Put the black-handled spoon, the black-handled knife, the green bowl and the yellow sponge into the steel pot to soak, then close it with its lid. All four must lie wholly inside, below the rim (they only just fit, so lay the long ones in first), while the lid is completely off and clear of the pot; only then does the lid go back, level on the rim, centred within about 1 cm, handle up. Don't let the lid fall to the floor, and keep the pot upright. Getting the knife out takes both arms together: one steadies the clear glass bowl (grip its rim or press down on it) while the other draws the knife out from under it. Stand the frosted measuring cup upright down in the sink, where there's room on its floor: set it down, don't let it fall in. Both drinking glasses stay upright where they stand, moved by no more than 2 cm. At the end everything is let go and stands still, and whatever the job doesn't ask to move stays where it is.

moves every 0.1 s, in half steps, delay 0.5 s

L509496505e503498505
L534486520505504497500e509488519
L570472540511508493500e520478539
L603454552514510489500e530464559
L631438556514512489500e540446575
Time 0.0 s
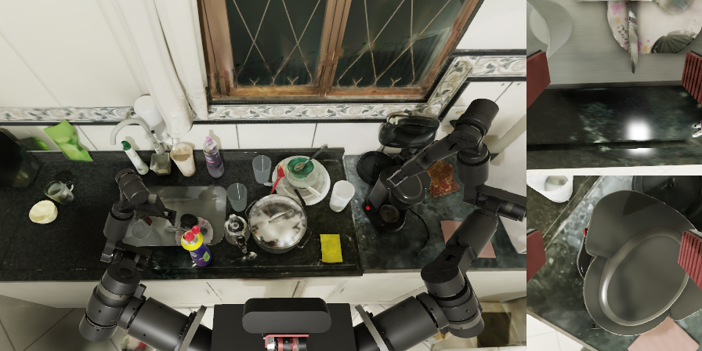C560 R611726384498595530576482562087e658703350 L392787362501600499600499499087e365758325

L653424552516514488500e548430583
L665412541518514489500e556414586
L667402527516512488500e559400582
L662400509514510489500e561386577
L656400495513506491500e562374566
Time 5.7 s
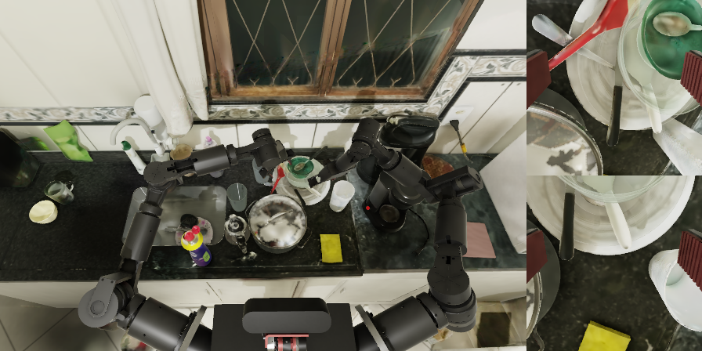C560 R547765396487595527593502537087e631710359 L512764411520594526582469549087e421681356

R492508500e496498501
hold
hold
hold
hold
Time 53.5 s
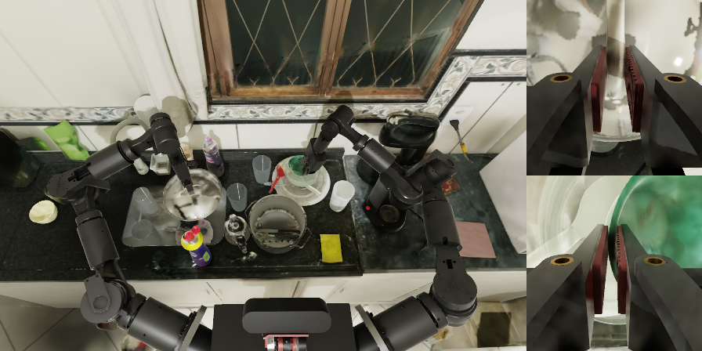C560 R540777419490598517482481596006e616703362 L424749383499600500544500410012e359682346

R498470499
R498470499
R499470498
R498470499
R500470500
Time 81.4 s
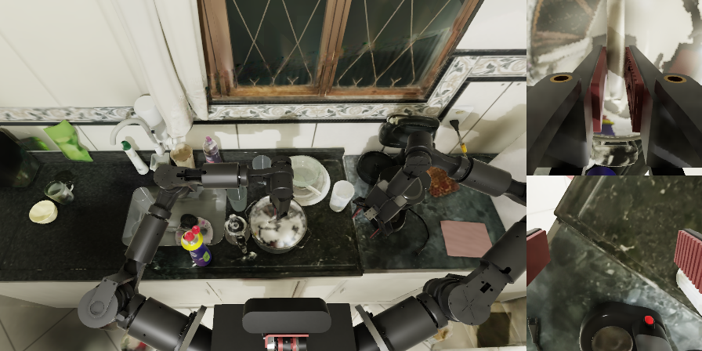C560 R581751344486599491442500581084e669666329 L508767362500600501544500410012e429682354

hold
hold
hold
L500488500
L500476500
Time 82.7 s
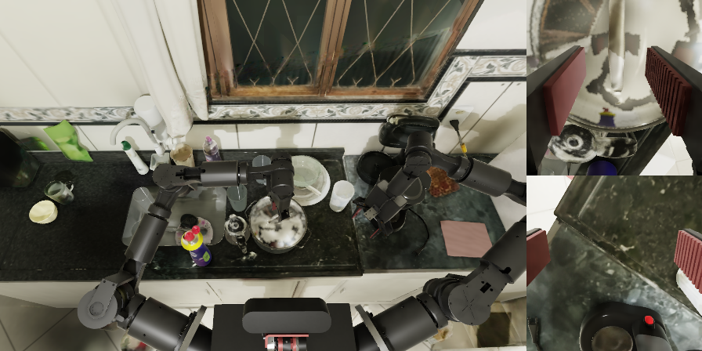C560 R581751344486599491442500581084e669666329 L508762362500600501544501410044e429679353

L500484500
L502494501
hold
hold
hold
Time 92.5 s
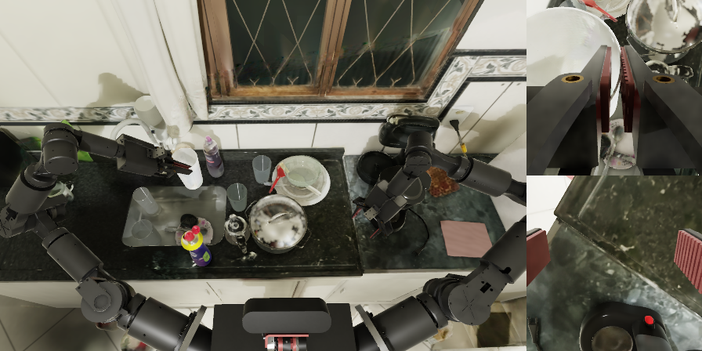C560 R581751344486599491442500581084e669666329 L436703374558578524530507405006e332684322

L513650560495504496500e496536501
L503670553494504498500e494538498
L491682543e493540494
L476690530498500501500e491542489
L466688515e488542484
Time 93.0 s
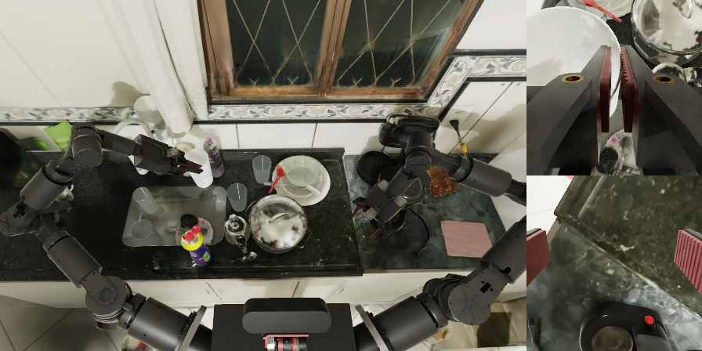C560 R581751344486599491442500581084e669666329 L442726387561577519523505403006e332690323

L458680500499500504500e489538482
L455662491e491534481
L457632483499500504500e491528481
L464600481499498504500e493520483
L479558487e495512490
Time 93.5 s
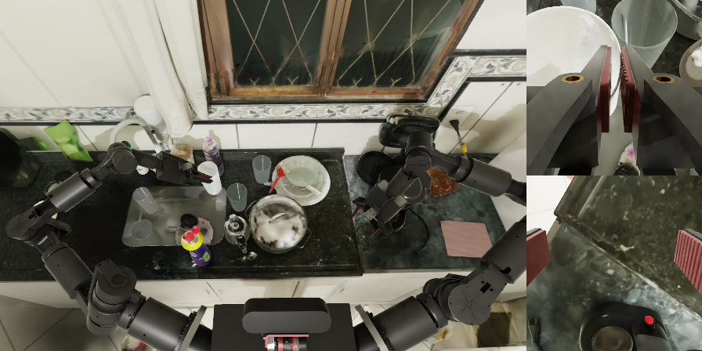C560 R581751344486599491442500581084e669666329 L440766397562577517521506402006e330698321

L492524493e499506496
L499506498
L500500500
hold
hold
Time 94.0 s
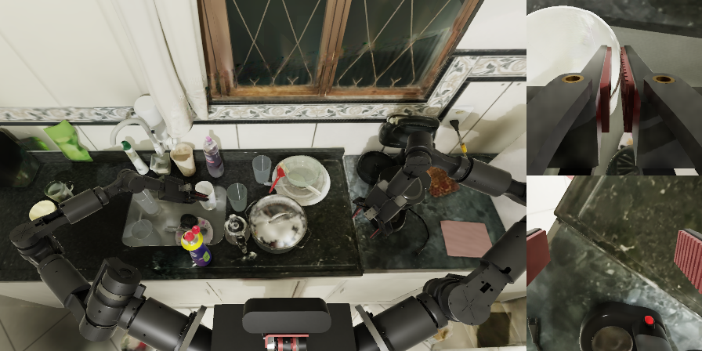C560 R581751344486599491442500581084e669666329 L430797394559579517520506402006e328705317

L500512500
L500522500
L500528500501502502500
L500528500
L500528500
L500528500
L500528500
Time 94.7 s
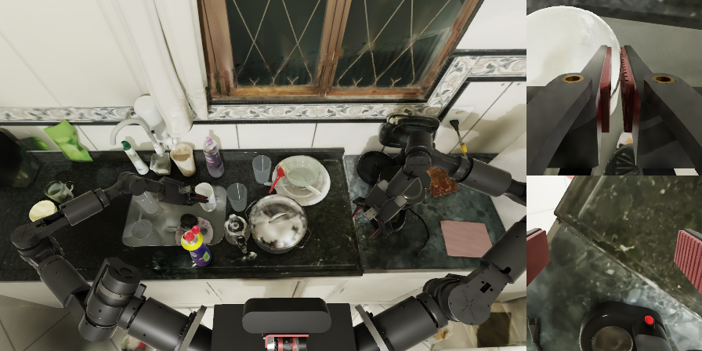C560 R581751344486599491442500581084e669666329 L431799394560578518520507402006e328706317

L500528500
L500526500
L500524500
L501520498
L501516498
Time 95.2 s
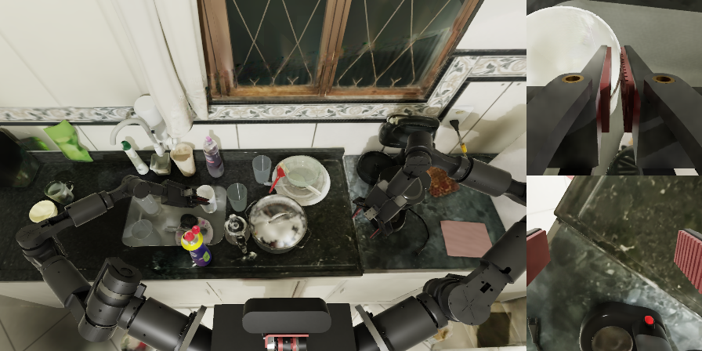C560 R581751344486599491442500581084e669666329 L431805395559579518520508402006e329709318

L500516500
L500516500
L500510500
hold
L499502498500500500524
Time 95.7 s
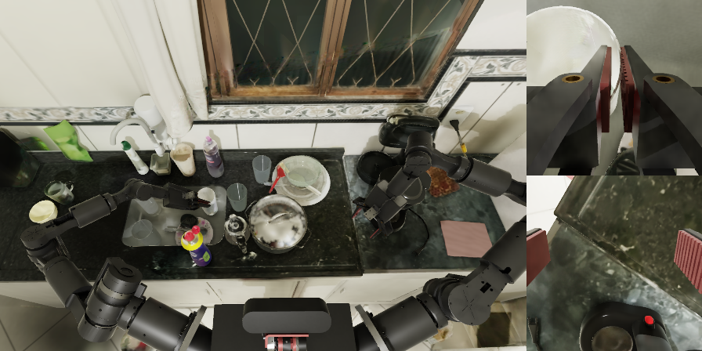C560 R581751344486599491442500581084e669666329 L431810395559579518520508402006e330712318

L499502498500500500524
L498502499500500500519
L500500500
hold
hold
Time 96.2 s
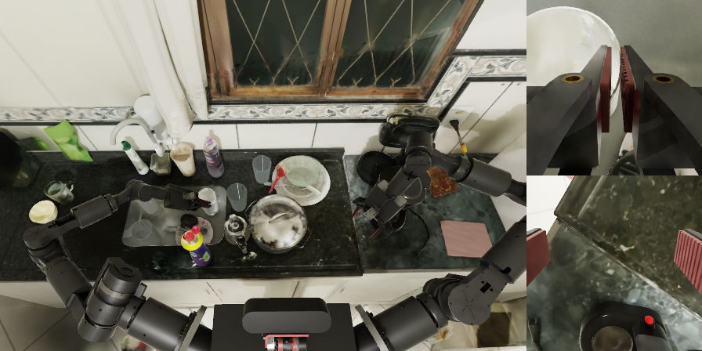C560 R581751344486599491442500581084e669666329 L431812395559578518520508402011e330713318

hold
L496490501
L494480498
L495476496
L490474499
L490476497
L490476497
L489476497500500500540
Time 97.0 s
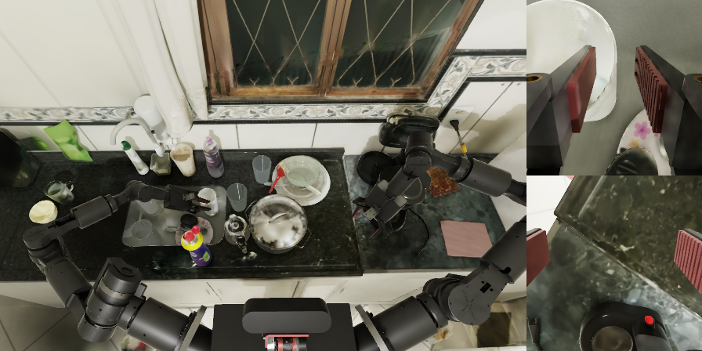C560 R581751344486599491442500581084e669666329 L430812394559579518520508402029e330712318

L486476498500500500540
L489478497500500500540
L489476497500500500527
L487476496500500500514
L486478498500500500507
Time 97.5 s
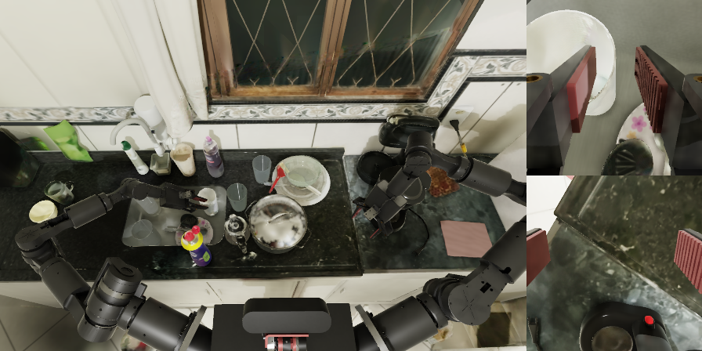C560 R581751344486599491442500581084e669666329 L428805393559579518520507402039e328708316

L487478496
L485478495
L485478495
L484478497
L490486497
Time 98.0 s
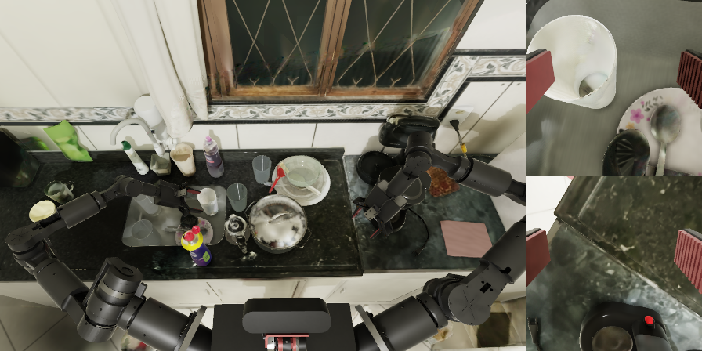C560 R581751344486599491442500581084e669666329 L424800393559579518520507402084e326704313

L496496499
hold
hold
hold
hold
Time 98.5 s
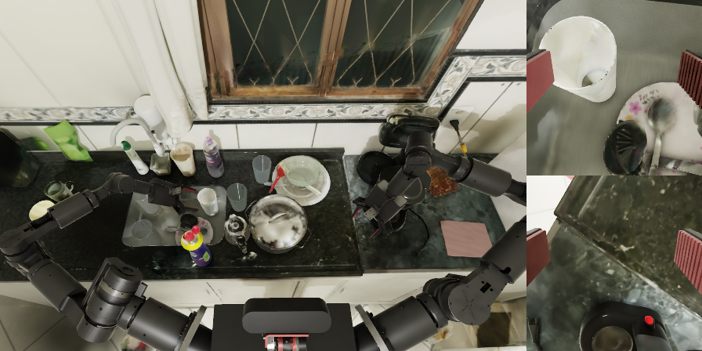C560 R581751344486599491442500581084e669666329 L421795392559579518520507402084e325700311

hold
hold
hold
hold
hold
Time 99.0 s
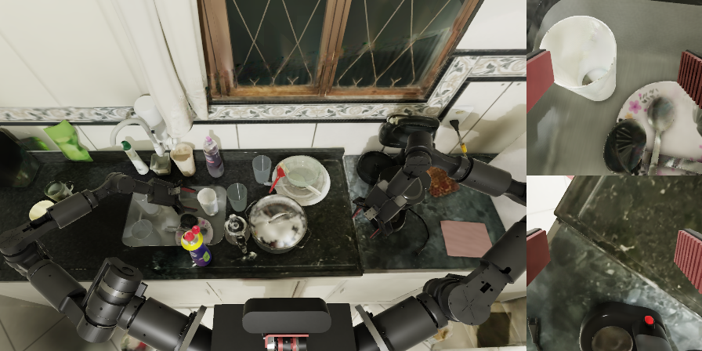C560 R581751344486599491442500581084e669666329 L421795391559579518520507402084e325700311

hold
hold
hold
hold
hold
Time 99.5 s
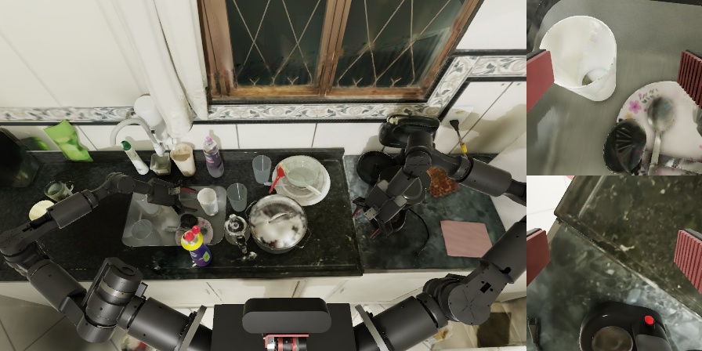C560 R581751344486599491442500581084e669666329 L421795391559579518520507402084e325700311

done
